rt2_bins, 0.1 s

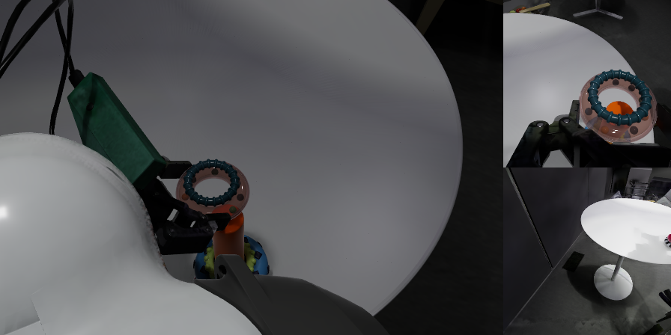R 474 -123 236, 17 -80 -58, -97 -23 3, 83. Camera 11 -14 950, 55 -19 -81, -33 -94 0

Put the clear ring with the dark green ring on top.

0 126 127 125 129 129 128 131
